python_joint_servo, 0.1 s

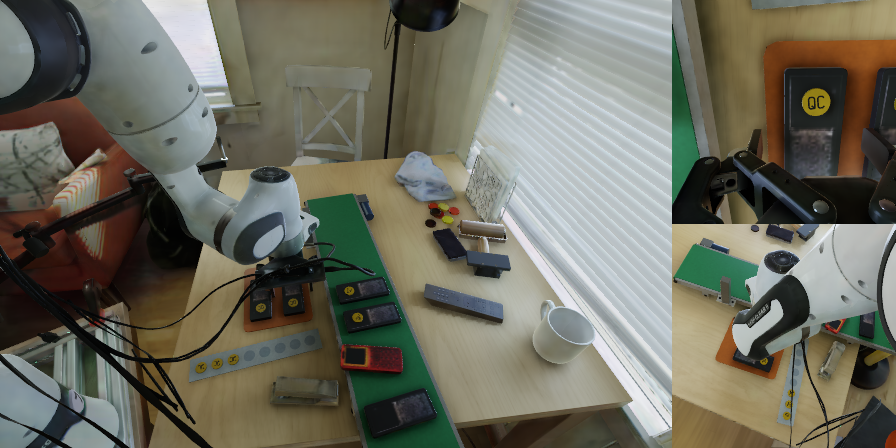R joints 6 26 5 -141 -13 166 -44, 452 109 16, 0 -1 -100, -93 37 0, 88. Camera 303 -359 679, 38 63 -68, 85 -53 -2
arm.servo_j([0.110, 0.449, 0.088, -2.462, -0.225, 2.896, -0.766])
arm.gripper.move(0.088)

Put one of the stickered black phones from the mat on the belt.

arm.gripper.move(0.048)
